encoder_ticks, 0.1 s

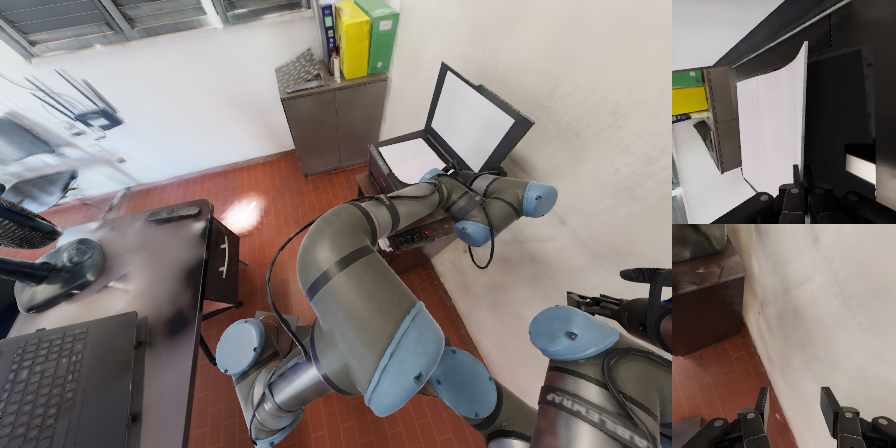R joints -123 -46 -137 -58 91 -34, 195 -542 160, 42 -26 -87, -5 -96 27, 50. L joints -138 -131 -71 -50 143 28, 584 -277 109, 72 37 -59, -56 -19 -80, 3. Camera 75 -6 651, 46 11 -88, 12 -99 -6
653,1519,490,1386,3079,1665,50,479,553,1242,1477,3669,2362,3

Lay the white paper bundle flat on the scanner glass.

653,1519,490,1386,3079,1665,50,471,545,1230,1495,3688,2358,0
